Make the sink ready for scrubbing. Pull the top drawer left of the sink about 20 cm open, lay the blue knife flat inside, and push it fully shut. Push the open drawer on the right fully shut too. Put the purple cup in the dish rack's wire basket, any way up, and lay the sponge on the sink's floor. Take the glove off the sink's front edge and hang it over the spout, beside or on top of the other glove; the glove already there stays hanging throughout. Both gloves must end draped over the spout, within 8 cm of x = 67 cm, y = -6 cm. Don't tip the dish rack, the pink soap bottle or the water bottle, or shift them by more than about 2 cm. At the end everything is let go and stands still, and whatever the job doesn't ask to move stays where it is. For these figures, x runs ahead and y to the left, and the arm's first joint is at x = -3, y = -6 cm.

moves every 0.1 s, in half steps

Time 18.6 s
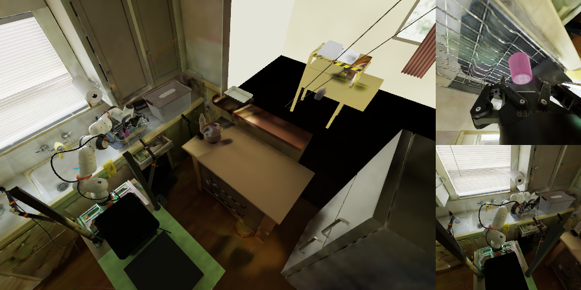C549 R256871626457590505494503400075e258787508

R500392481500524493500
R485410467498524492500
R470432453495524490500
R448460440496524488500
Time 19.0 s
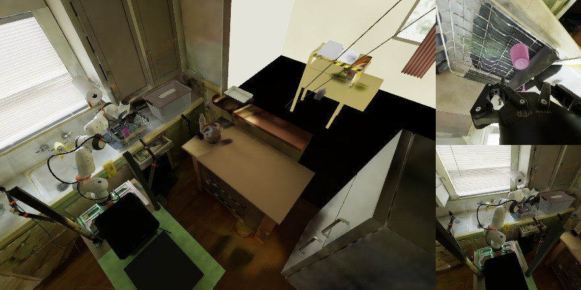C549 R254856626460591511484505401075e256780502

R431480432497526486500
R407496418498528487500
R394504405498530487500
R378508393498532487510
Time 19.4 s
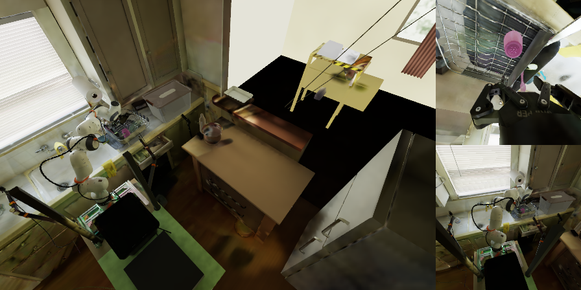C549 R240854621465592517472507404076e250772492

R369510385501534487510
R368518389502536485508
R370526398502538485500
R384536413501542482500
